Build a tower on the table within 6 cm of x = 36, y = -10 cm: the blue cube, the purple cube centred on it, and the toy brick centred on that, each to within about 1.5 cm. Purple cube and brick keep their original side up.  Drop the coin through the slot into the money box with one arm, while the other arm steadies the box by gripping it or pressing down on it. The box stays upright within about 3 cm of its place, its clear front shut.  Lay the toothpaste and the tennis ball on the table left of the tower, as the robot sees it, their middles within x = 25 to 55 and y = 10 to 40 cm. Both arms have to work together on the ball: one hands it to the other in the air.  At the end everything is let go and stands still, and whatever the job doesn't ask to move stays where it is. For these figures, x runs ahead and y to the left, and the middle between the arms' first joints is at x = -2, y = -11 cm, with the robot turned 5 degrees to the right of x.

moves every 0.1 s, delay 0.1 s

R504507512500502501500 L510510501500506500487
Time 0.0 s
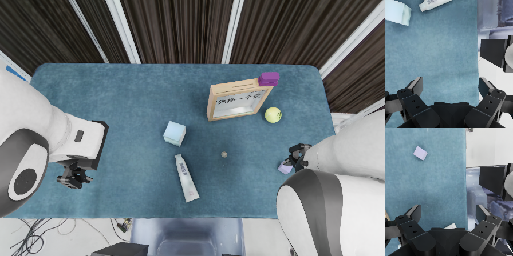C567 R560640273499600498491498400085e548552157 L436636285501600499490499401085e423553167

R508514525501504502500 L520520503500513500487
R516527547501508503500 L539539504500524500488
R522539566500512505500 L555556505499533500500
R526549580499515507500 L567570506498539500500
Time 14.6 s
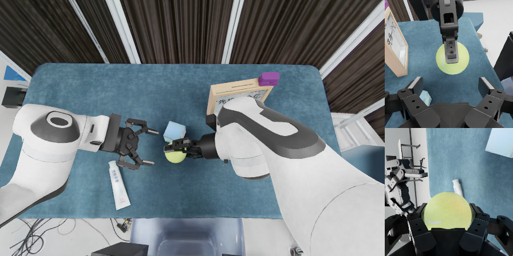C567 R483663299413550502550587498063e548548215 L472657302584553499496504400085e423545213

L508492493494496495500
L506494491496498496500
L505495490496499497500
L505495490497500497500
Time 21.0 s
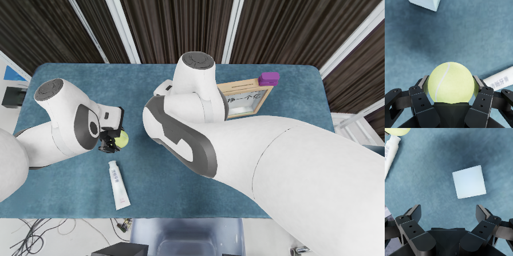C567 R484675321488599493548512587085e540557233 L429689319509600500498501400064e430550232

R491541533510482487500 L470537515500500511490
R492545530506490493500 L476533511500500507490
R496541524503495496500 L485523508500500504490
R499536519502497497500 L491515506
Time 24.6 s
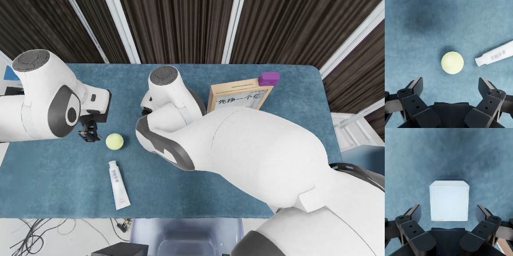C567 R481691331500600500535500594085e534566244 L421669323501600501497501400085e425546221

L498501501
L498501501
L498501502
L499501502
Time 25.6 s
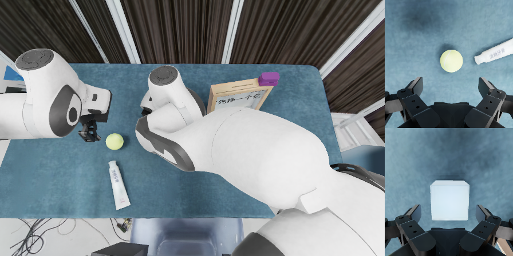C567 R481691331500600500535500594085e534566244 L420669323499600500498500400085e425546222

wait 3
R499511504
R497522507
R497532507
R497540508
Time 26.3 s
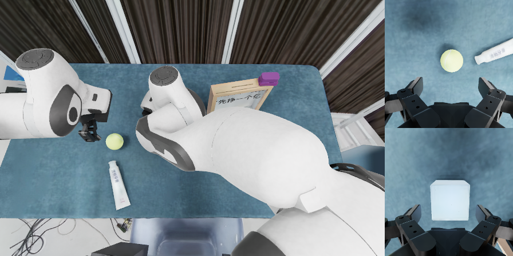C567 R481693330500600499535501594085e534567245 L420669323499600500498500400085e425546222

R498541508
R499538509
R500531510
R500525511
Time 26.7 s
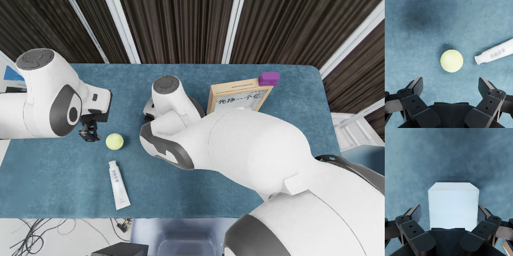C567 R481702329499600498535502593085e533571249 L420669323499600500498500400085e425546222

R499515511
R498507511
R498504512502499499460
R498504512502499499460
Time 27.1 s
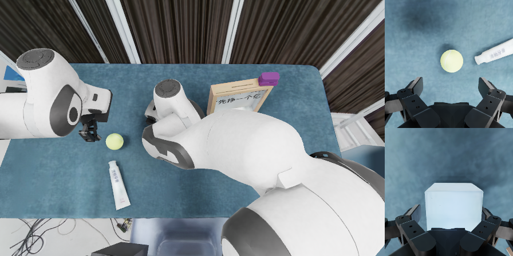C567 R481704329499600498536502593083e533572250 L420669323499600500497500400085e425546222

R498505511502499499460
R499505509502499498460
R499506508501499498460
R499506508501499499460
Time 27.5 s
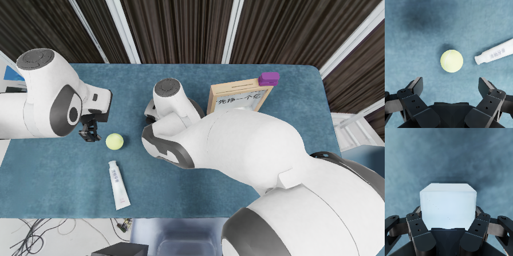C567 R481704330499600499535501594064e533572250 L420669323499600500497500400085e425546222

R499506507501500499460
R499506505
R499506503
R500506501
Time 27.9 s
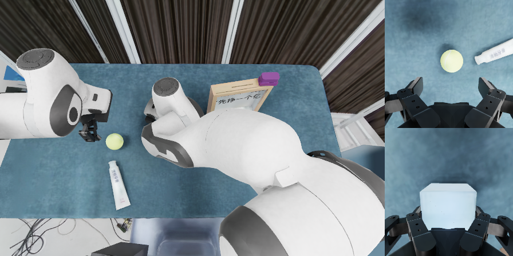C567 R481704332500600501535500594065e533573251 L420669323499600500497500400085e425546222

R500506500
R501492498
R502478496
R506468471499506500490
R512459445499511500490
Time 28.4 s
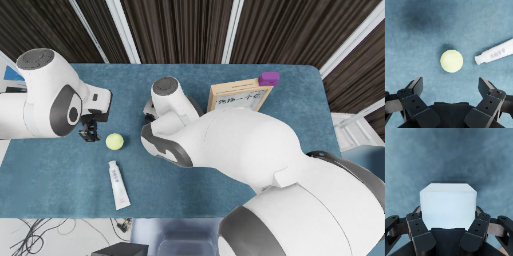C567 R481703333500600501536499593065e533571248 L420669323499600500497500400085e425546222

R517464418499518500490
R522473399499524500490
R524485398499525501490
R524495403499524501490
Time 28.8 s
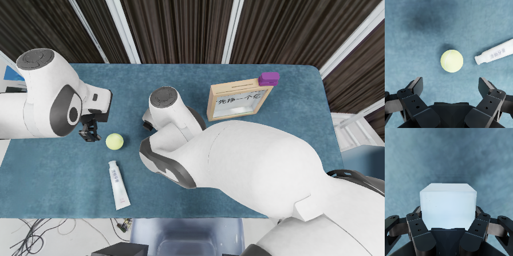C567 R483698313501600500554499584065e534563239 L420669323499600500497500400085e425546222

R522504421500517502490
R518509437500511502490
R514510457500506502490
R511509472500504501490
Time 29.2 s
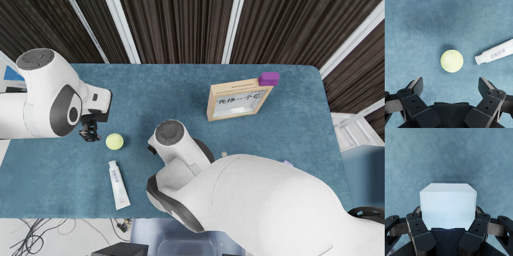C567 R487702295501600500564499577065e535557231 L420669323499600500497500400085e425546222

R508505484
R506504490
R505502492500501501520
R505502492500501501520
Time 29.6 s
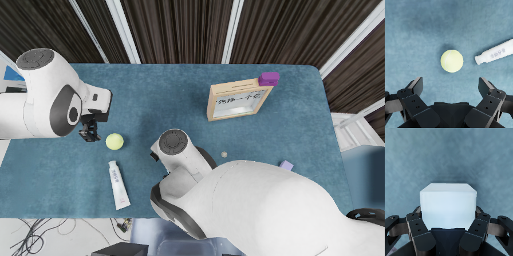C567 R488704293501600500566500575065e535557231 L420669323499600500498500400085e425546222

R505502492500501501520
R505501492500501500514
R505501492
R505500492
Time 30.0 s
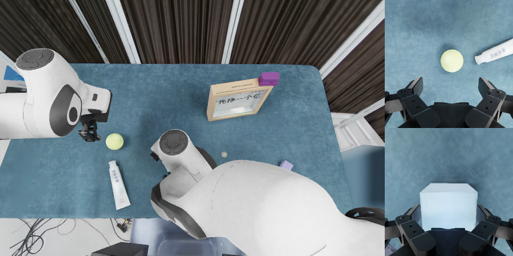C567 R488704293501600500566500575084e535557231 L420669323499600500498500400085e425546222

R504500493
R503498494
R502497497
R501495499
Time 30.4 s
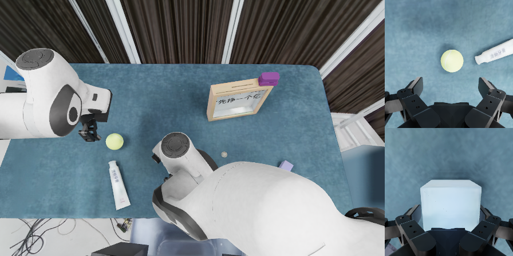C567 R489706291500600499566500575084e535557231 L420669323499600500498500400085e425546222

R501495500
R501495500
R501479499
R501464499
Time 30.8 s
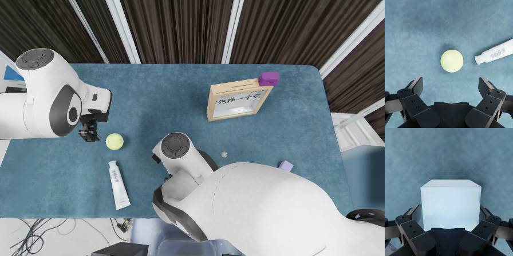C567 R489704291500600500566500575084e535555229 L420669323499600500498500400085e425546222

R514440498500500500483
R526421497499499500483
R556432498499497500484
R582451499499497500500
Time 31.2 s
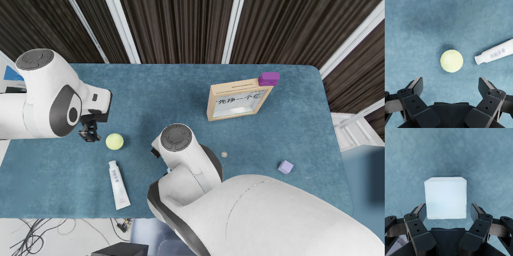C567 R493687293501600501567499574067e540550218 L420669323499600500498500400085e425546222

R601480498499497500500
R608503498498497501500
R607514498497497501500
R602518502498496502500
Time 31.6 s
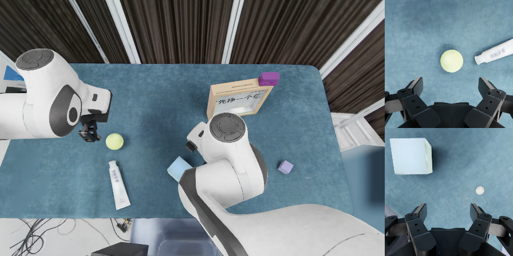C567 R525681293502600501567498575067e547546205 L420669323499600500498500400085e425546222

R599517505499496502500
R598515506500496502500
R597515508500496501500
R596517509500496501500
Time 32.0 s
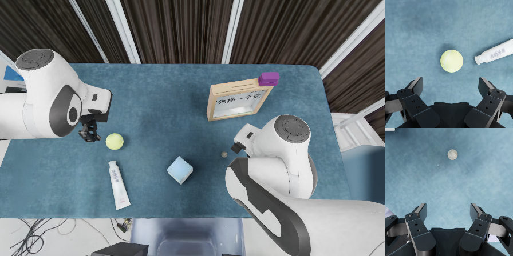C567 R556684294500600501566499575067e553545206 L420669323499600500498500400085e425546222

R588520510499496500500
R581523512498496500500
R567526514498496500500
R556528515498496500500
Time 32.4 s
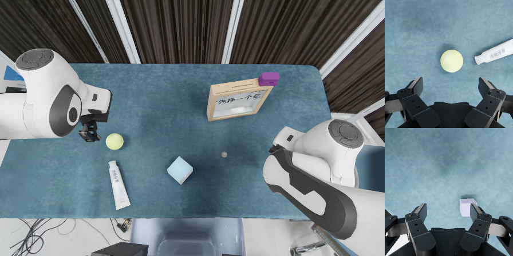C567 R582687293501600502565498576067e557547210 L420669323499600500498500400085e425546222

R537530514498497501500
R523530513498497501500
R512524512498497501500
R507518511499497501500
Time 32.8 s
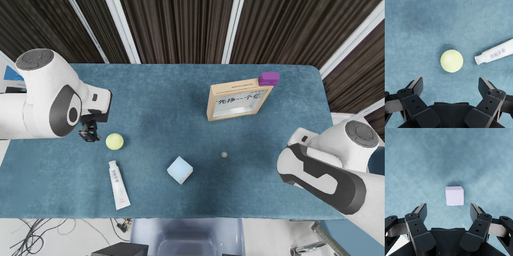C567 R590693294501600501564499576067e560548216 L420669323499600500498500400085e425546222

R505513510499497501500
R504510509500497501500
R504509509500497502500
R504509508499497502500
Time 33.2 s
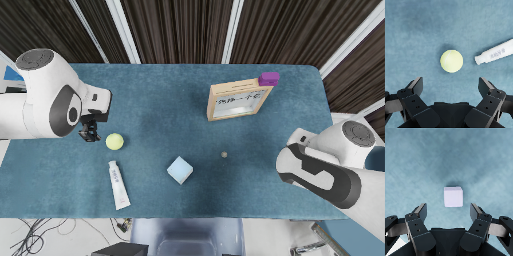C567 R590694295501600501564499577067e561549219 L420669323500600500498500400085e425546222

R504509507
R503508505
R502505503
R500502501
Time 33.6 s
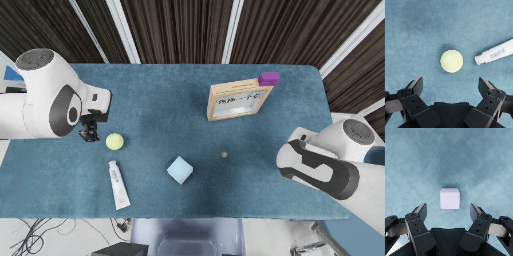C567 R592696297500600500562500578067e561551222 L420669323500600500498500400085e425546222

hold
R499496498
R499496498
R499496498
R499496498
R499496498
R499496498
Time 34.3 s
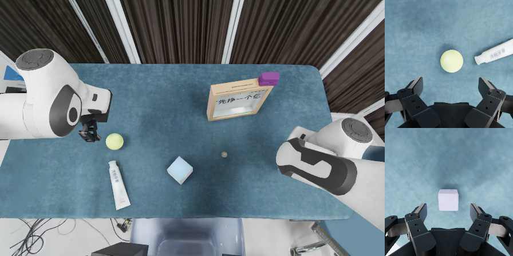C567 R592697297500600499562501578067e562551223 L420669323500600500498500400085e425546222

R499496498
R499496498
R499497498
R499498498
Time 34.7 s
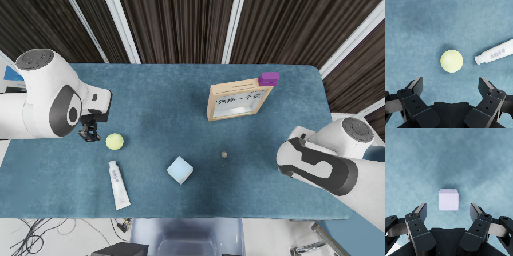C567 R592696297500600500562501578067e562551222 L420669323500600500498500400085e425546222

R499500498
R499501497
R499501497
R500501498
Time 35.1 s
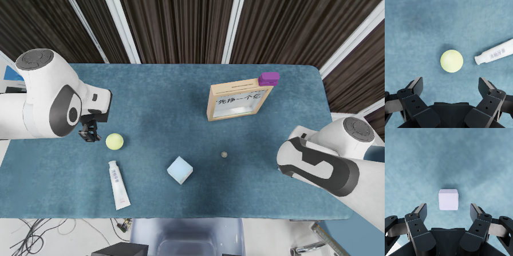C567 R591696297500600499562501578067e561551222 L420669323500600500498500400085e425546222

hold
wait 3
R502511503
R502521506
R502530506501499499500
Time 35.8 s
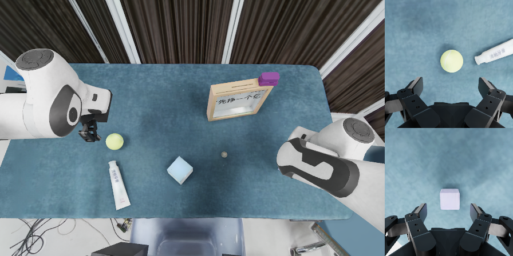C567 R591696297499600500563500578067e562551223 L420669323500600500498500400085e425546222

R502539506500498499500
R502541505
R501540505
R502535505
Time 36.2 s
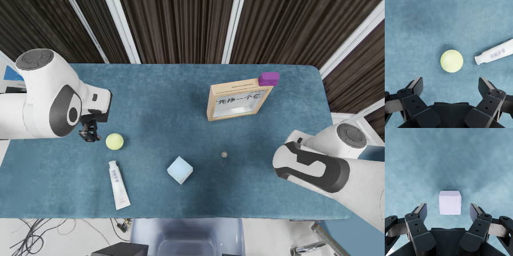C567 R591703296500600500562500579067e563553227 L420669323500600500498500400085e425546222

R502530507
R502520508
R502512509
R502508510500499500460
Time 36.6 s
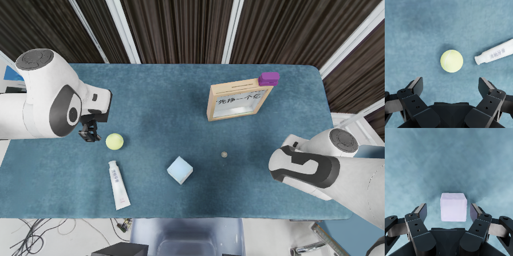C567 R591708295500600500562500579067e564555231 L420669323500600500498500400085e425546222

R502508510500499500460
R502508510500499500460
R502508509500499500460
R502508509500499500463
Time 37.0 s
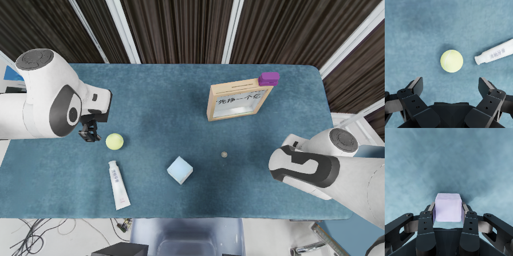C567 R591708296500600500561500579036e564556231 L420669323500600500498500400085e425546222

R502509508500499500464
R502509507500499500464
R502509506500500500464
R501509503
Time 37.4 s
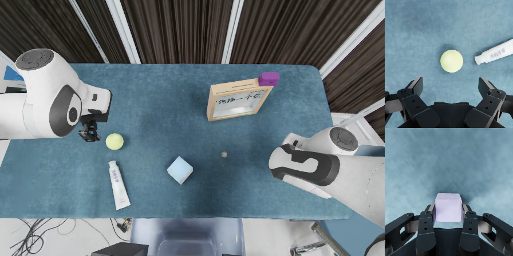C567 R591708297500600501561499579036e564556232 L420669323500600500498500400085e425546222

R501509502
R500509501
R500509501
R497496500
R494483500
R471471499
R449459497
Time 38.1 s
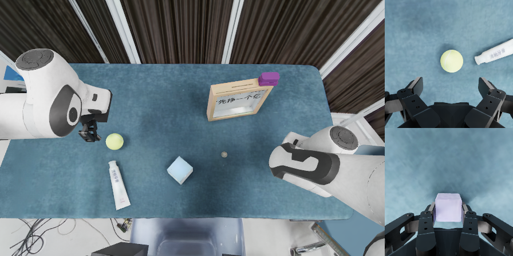C567 R591707298500600501560499580036e563555230 L420669323500600500498500400085e425546222

R425454494
R410454488499502499490
R405458481499503499490
R407463478499503498490
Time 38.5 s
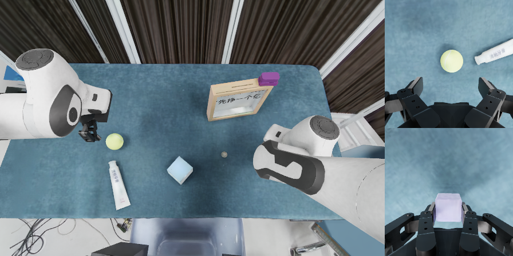C567 R567698301498600500561501579036e556551224 L420669323500600500498500400085e425546222

R412466477500503498490
R416469478500503497490
R419470480500503497490
R420470481500503497490
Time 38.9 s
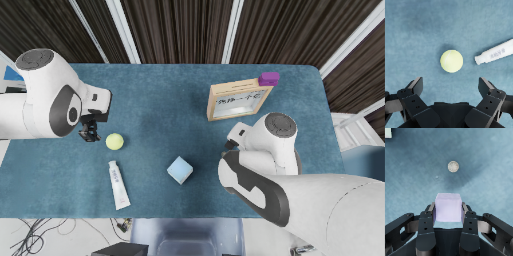C567 R537691298497600500562502578036e549548215 L420669323500600500498500400085e425546222

R421470483500504497490
R421469485500504497490
R424471488500504497490
R427473490500504497490
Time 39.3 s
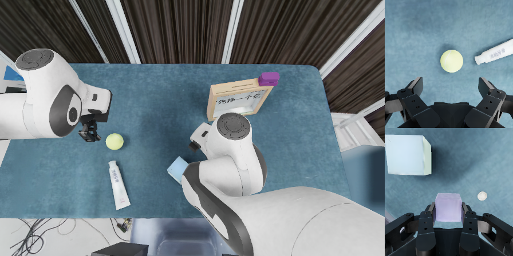C567 R510684295497600500564502577036e544547211 L420669323500600500498500400085e425546222

R437482492500503497490
R445491494500503496490
R463508496500503496490
R477522498500503496490
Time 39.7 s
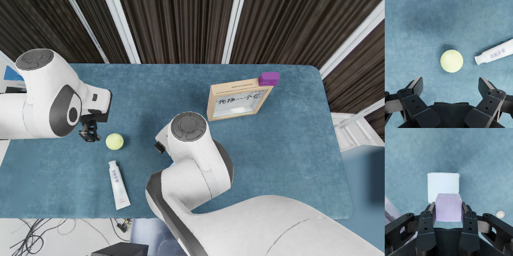C567 R490680292497600500564502576036e541548212 L420669323500600500498500400085e425546222

R491527500500502496490
R499525503500502497490
R502516504501502497490
R503506504502502497490
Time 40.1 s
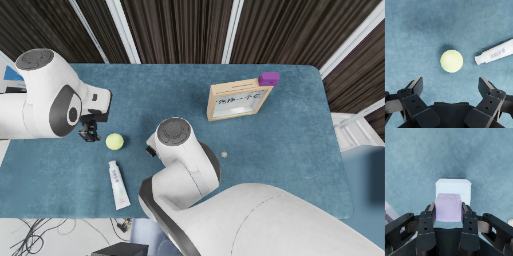C567 R487688291497600498565503576036e539550217 L420669323500600500498500400085e425546222

R504500504502502497490
R505497504503502497490
R506496503503502497490
R506497503502502497490
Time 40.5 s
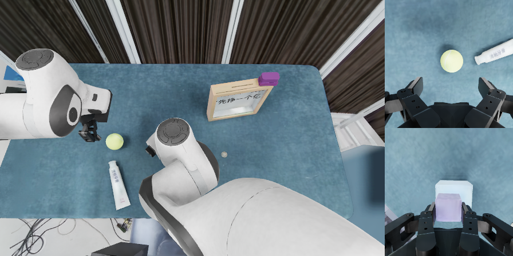C567 R486688292498600498565503576036e538550219 L420669323500600500498500400085e425546222

R505497502502501497490
R504497501
R502497499
R501497498
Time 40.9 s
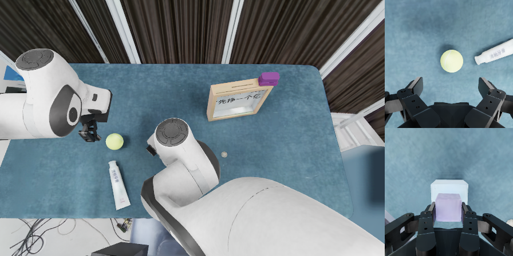C567 R488688293500600500566500575036e538550219 L420669323500600500498500400085e425546222

R500497498
R501497498
R502497499
R502497499
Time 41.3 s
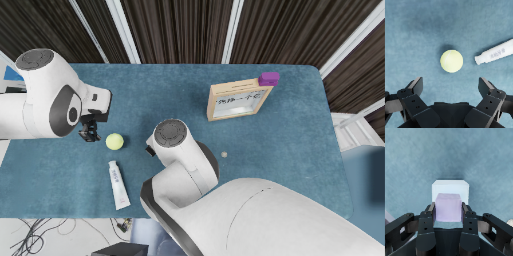C567 R487688293500600500566500575036e538550219 L420669323500600500498500400085e425546222

R502498498
R502499498
R502500497
R502501498
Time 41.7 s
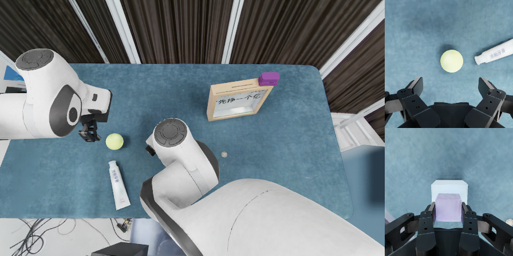C567 R487687293500600500566500575036e538550219 L420669323500600500498500400085e425546222

R501501498
R501501498
hold
hold
hold
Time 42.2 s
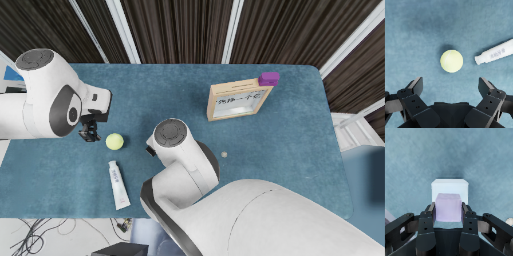C567 R488688292501600500566500575036e538550218 L420669323500600500498500400085e425546222

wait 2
R500504504
R501508507
R500511507
R500514506
R498513505
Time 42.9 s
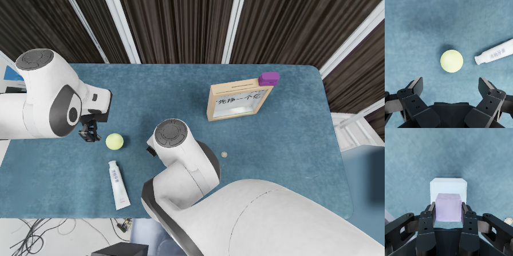C567 R489688293502600500565499576036e538550218 L420669323500600500498500400085e425546222

R497513505
R496512505500501502528
R495512506500501502528
R495512506500501502528
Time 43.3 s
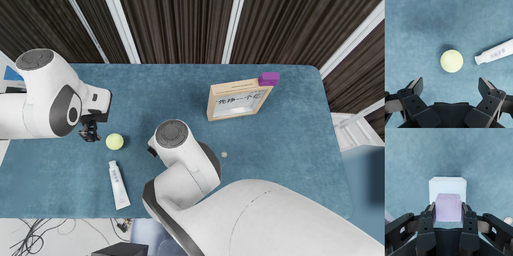C567 R489688293501600501565499576043e538550219 L420669323500600500498500400085e425546222

R496511505499501501521
R497508504499501501509
R497503505
R498499505
